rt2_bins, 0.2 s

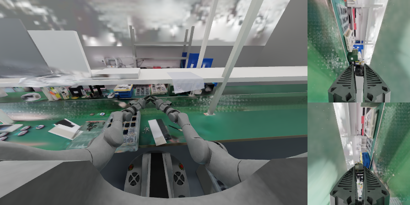R 541 38 173, 84 54 0, 0 0 -100, 34. L 560 63 169, 85 -53 0, 0 0 100, 37. Base. Camera -239 23 594, 86 -1 -52, -1 -100 -1

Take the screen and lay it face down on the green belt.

0 128 128 129 128 128 128 195 128 129 128 129 128 129 154 128 128 128
